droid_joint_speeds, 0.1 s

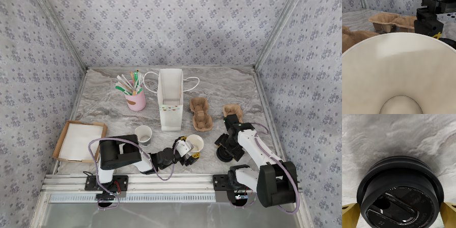R joints 8 64 33 -59 0 52, 143 -284 37, -1 0 -100, -69 -72 1, 79. L joints -77 112 30 66 -16 -4, 156 -110 68, 51 -83 -25, -85 -52 0, 76. Camera -166 -11 952, 50 1 -87, 0 -100 -1

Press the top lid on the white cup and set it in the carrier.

[0.00, 0.00, 0.00, 0.00, 0.00, 0.00, 0.25, 0.00, 0.00, 0.00, 0.00, 0.00, 0.00, 0.25]
